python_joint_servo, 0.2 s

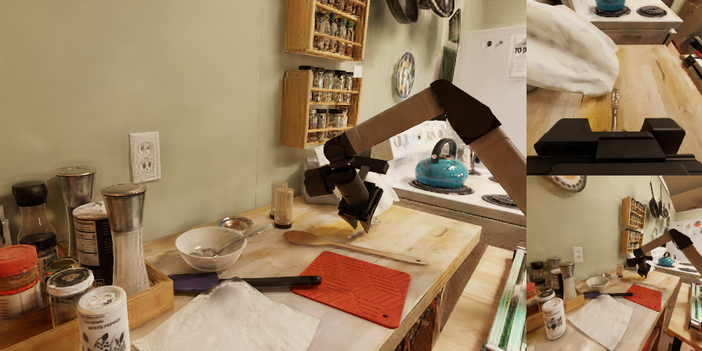R joints 15 132 99 -76 46 115, 396 11 17, -1 -75 -66, -100 3 -1, 31. Camera 59 759 336, 66 -71 -23, -73 -68 3
arm.servo_j([0.269, 2.297, 1.736, -1.323, 0.807, 2.010])
arm.gripper.move(0.031)

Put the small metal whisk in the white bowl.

arm.servo_j([0.269, 2.295, 1.712, -1.293, 0.807, 1.987])
